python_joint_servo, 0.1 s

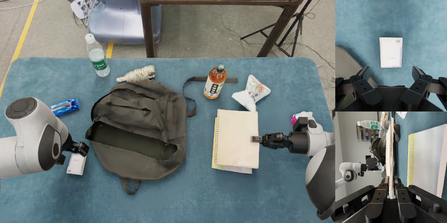R joints -16 40 -26 -116 66 78 -117, 452 -356 103, 16 95 -26, -4 -26 -97, 8. L joints -21 8 28 -147 -4 147 151, 419 307 78, -11 2 -99, 11 99 0, 81. Camera 243 -37 876, 39 0 -92, -1 -100 0
right.servo_j([-0.271, 0.694, -0.462, -2.022, 1.159, 1.369, -2.050])
right.gripper.move(0.008)
left.servo_j([-0.374, 0.131, 0.481, -2.567, -0.066, 2.574, 2.633])
left.gripper.move(0.081)

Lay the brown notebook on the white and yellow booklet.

right.servo_j([-0.279, 0.718, -0.455, -2.038, 1.160, 1.384, -2.083])
right.gripper.move(0.000)
left.servo_j([-0.351, 0.205, 0.446, -2.576, -0.135, 2.652, 2.679])
